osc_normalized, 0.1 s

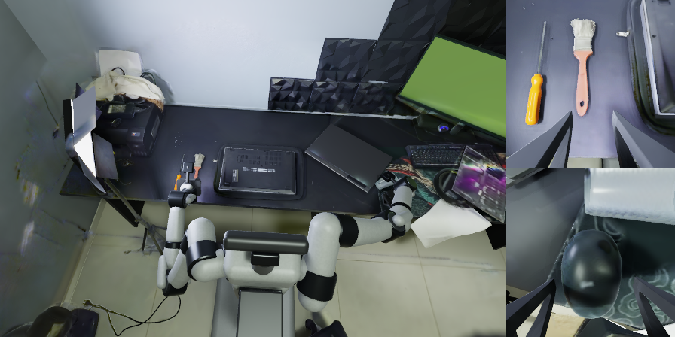R 407 -606 37, 11 -5 -99, 49 -86 9, 81. L 406 314 97, 70 0 -72, 1 -100 0, 40. Camera -170 23 1191, 52 2 -85, 6 -100 1

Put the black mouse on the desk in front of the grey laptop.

[0.003, -0.003, -0.012, -0.001, 0.000, -0.005, -0.82, 0.000, 0.000, 0.000, 0.000, 0.000, 0.000, 0.10]
